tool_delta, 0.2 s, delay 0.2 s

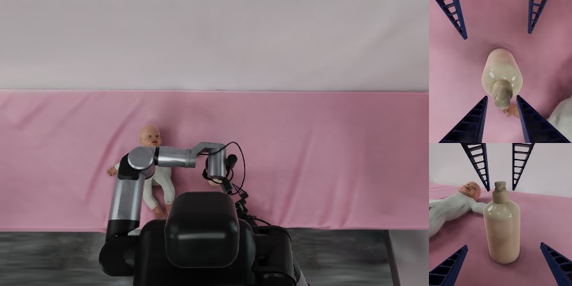R 52 1134 156, -53 9 84, 85 0 53, 102. L 6 1070 228, 0 100 0, -88 0 -48, 43. Camera 1236, 0 94 34, 100 0 0

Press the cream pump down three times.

R502500498500500500501 L501499476500500500457
